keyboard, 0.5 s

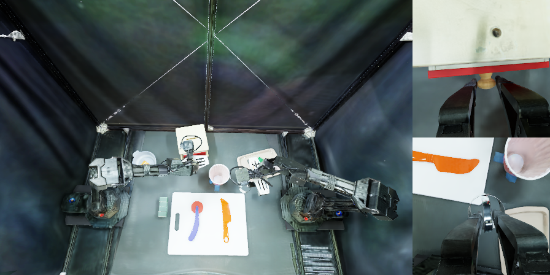R 191 939 239, -36 93 -8, -21 1 98, 10. L -37 1076 390, 9 85 52, 97 -20 16, 23. Camera 1134, 2 90 44, 100 -2 0

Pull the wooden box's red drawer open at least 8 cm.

R> x10 L> d11 f1 s64 x23
